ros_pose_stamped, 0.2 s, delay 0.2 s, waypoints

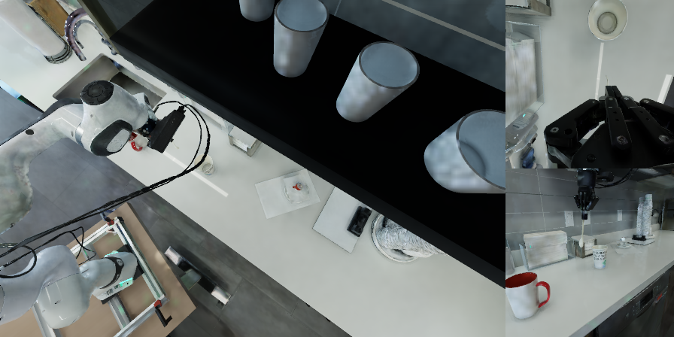R 555 206 275, 14 7 -99, -92 -36 -16, 4. Camera 593 -266 982, 19 23 -95, 78 -63 0
pose: {position: {x: 0.5554, y: 0.2064, z: 0.2749}, orientation: {x: -0.825, y: 0.559, z: -0.039, w: 0.068}}
gripper: {position: 0.0035}

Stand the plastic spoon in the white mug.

pose: {position: {x: 0.5123, y: 0.2652, z: 0.2695}, orientation: {x: -0.826, y: 0.561, z: -0.025, w: 0.047}}
gripper: {position: 0.0000}
